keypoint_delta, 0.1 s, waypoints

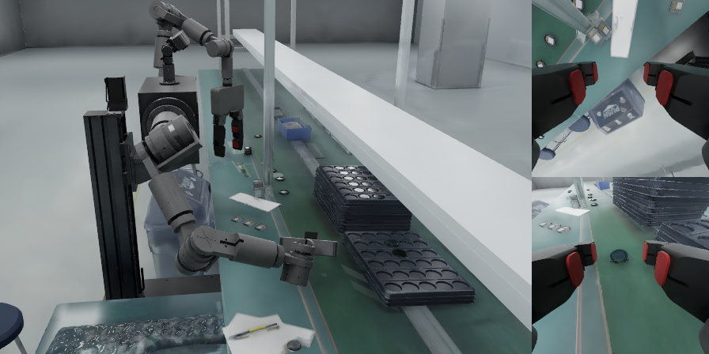R 169 845 1606, 16 45 88, 98 1 -18, 106. L -165 663 2167, -1 100 0, -60 -1 -80, 106. Camera 879, 0 34 94, 100 0 0

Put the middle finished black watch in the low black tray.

R499500501503500501503501498 L500499500502501505497501498
